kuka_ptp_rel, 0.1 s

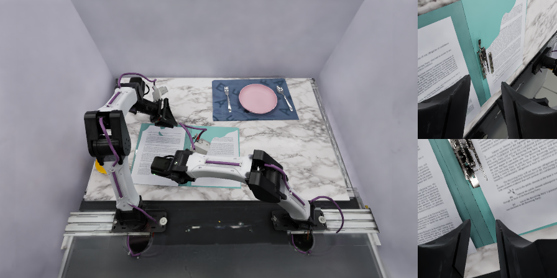R joints 74 131 109 -67 39 103, 199 114 69, 60 -15 -79, -43 -89 -16, 33. L joints 2 120 95 -60 49 7, 388 196 117, 8 -75 -66, -17 -66 73, 39. Camera -108 44 852, 49 -1 -87, -1 -100 0

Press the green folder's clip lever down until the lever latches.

R: GRIP(0.0)
L: PTP_REL {A1 -1.30, A2 1.75, A3 -0.76, A4 1.64, A5 1.99, A6 -2.59}
L: GRIP(40.0)
